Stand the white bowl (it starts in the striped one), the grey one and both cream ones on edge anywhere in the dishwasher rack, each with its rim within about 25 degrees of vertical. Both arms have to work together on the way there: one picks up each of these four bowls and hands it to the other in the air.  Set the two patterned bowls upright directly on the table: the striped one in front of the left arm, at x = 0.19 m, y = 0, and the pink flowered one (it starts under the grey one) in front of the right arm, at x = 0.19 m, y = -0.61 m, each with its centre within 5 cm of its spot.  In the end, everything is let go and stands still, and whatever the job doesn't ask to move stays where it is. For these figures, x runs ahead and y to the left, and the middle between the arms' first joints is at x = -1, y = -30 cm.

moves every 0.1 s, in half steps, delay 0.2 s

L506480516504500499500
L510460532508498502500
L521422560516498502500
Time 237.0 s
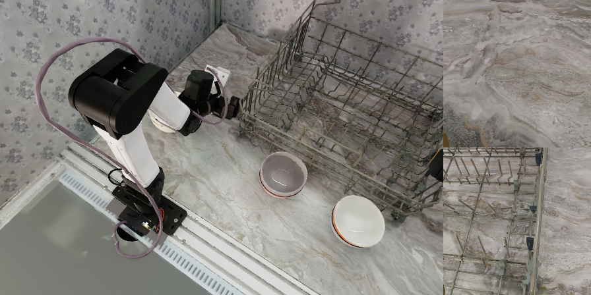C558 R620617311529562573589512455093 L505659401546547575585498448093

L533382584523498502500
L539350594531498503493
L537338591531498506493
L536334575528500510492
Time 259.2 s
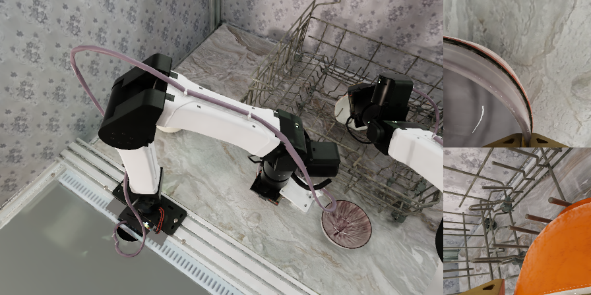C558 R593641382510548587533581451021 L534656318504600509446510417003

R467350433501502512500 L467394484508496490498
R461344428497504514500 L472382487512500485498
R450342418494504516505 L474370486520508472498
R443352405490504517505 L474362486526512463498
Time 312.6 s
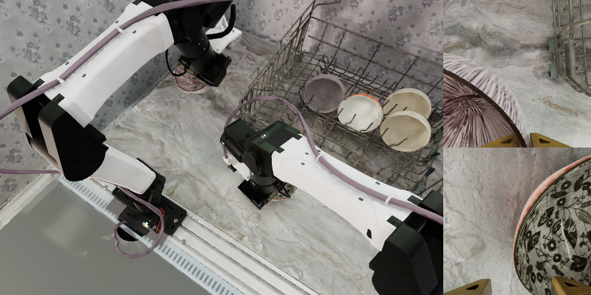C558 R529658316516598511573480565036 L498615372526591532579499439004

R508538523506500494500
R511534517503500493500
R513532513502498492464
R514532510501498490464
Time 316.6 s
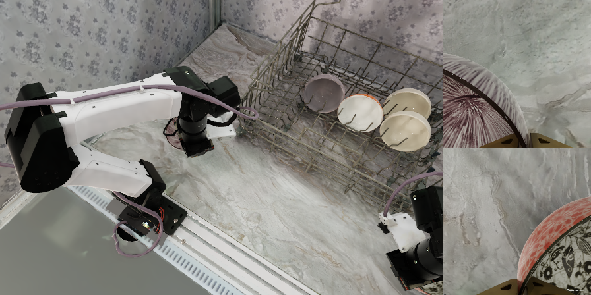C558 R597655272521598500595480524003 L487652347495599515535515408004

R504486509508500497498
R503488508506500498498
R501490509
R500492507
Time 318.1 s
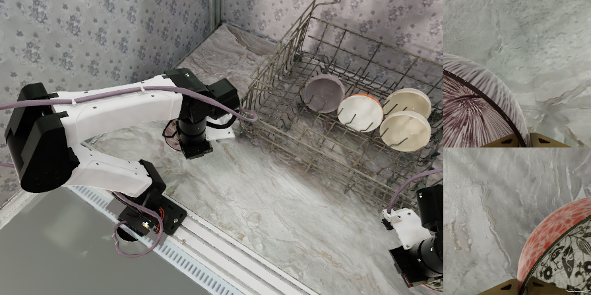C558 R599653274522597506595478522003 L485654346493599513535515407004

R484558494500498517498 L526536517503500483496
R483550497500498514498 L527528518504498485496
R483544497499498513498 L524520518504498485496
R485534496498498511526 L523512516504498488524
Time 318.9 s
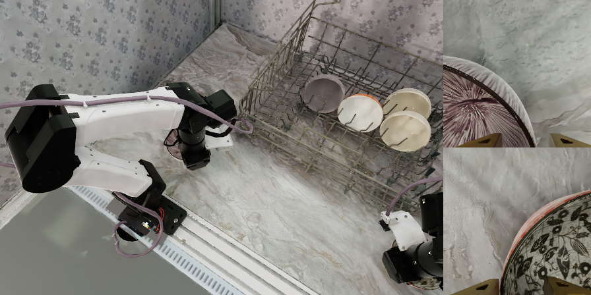C558 R599660276516598510596482521027 L486662346496599512534513407027

R482528481491500511500 L510504508501496494500
R479496480491502511500 L507478500501496494500
R478460481494504509500 L506448491501494494500
R474424476496504505500 L505412487501494494500
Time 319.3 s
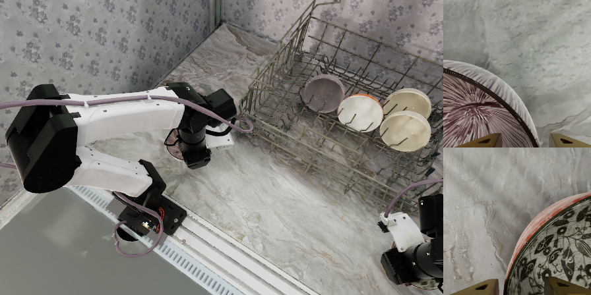C558 R598662275515598509596483521028 L487662347497599513535513407027

R472400469498506501500 L503384483501494494500
R466402446497504499517 L497378481500496500517
R465418423489504498517 L484386477497498509517
R467446411484504498520 L479404480496500512521
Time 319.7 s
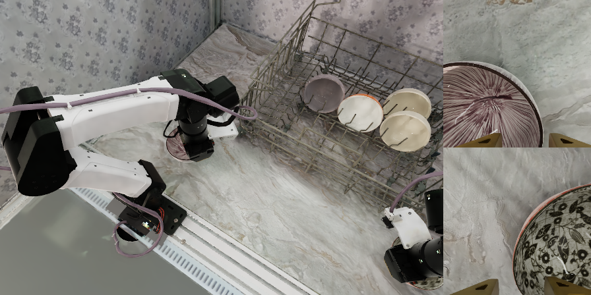C558 R596654275514598511596484521028 L489653348501599516536514408027

R472462412483504497512 L480420485496502512512
R487478434487506495507 L477452487496500512506
R499482455491508494500 L478472488498500511500
R505484472493508493500 L481486489499500510500
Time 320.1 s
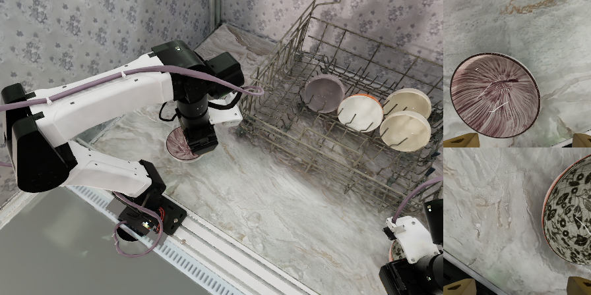C558 R589645267512599510596486524055 L491636347503599516535514407055

R507486481496506493500 L486486493500500507500
R506486484497504495500 L489486495
R507484486497504495500 L489486498
R505488489 L492488498
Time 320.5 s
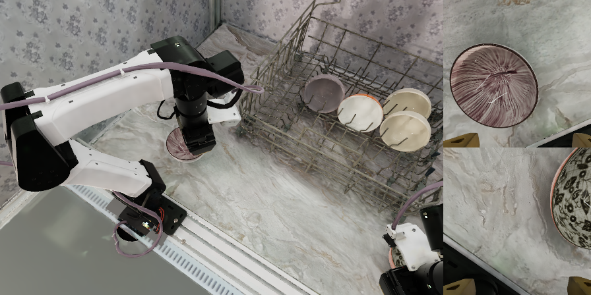C558 R589644264513599508596485522056 L489635346500599514534514407055

R503492491 L494492499
R501498494 L497496499
hold
hold
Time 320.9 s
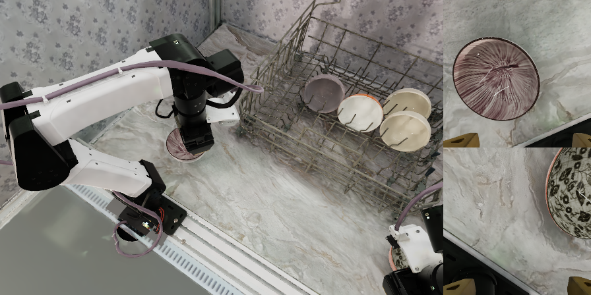C558 R589643262515599506596484521056 L488634345498599515533515407055

hold
hold
hold
hold
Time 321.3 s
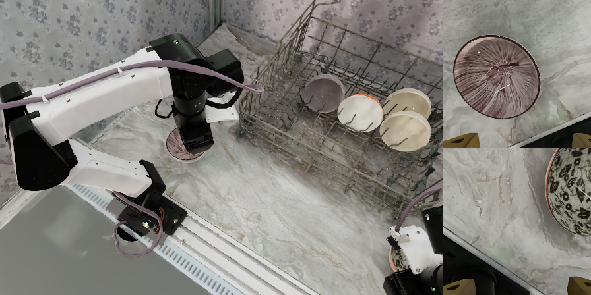C558 R590643262515599506596484521056 L488634345498599515534515407055

hold
hold
hold
hold
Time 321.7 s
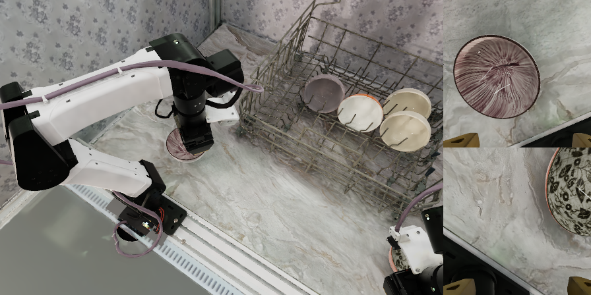C558 R590643262515599506596484521056 L488634345498599515534515407055

hold
hold
hold
hold
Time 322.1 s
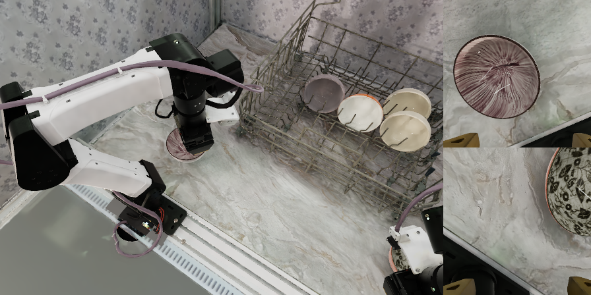C558 R590643262515599506596484521056 L488634345498599515534515407055

done
